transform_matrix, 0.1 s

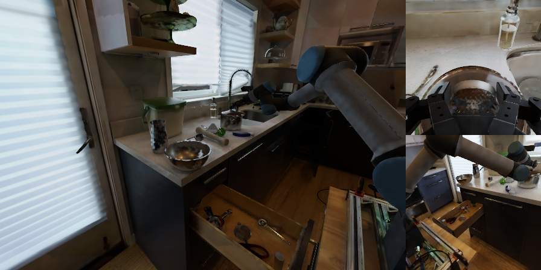R 860 -420 164, 84 -8 -53, -10 -100 0, 58. Camera 255 604 367, 62 -70 -34, -75 -66 1
matrix: 0.528 -0.097 0.844 0.860 -0.052 -0.995 -0.081 -0.420 0.847 -0.001 -0.531 0.164; gripper: 0.058

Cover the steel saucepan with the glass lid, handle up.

matrix: 0.526 -0.095 0.845 0.873 -0.050 -0.995 -0.081 -0.419 0.849 0.001 -0.528 0.165; gripper: 0.018
